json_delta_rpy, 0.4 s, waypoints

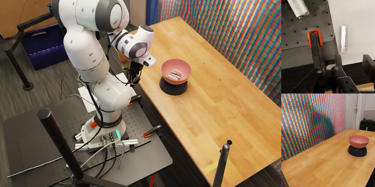R 190 192 77, -27 -4 -96, 16 98 -9, 31. Camera -118 -618 1079, 25 56 -79, 91 -41 0

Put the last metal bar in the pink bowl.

{"arm": {"position": {"x": -36.7, "y": -2.1, "z": -83.4}, "rotation": {"roll": -0.1, "pitch": -0.1, "yaw": -0.6}, "grip": 0.42}}
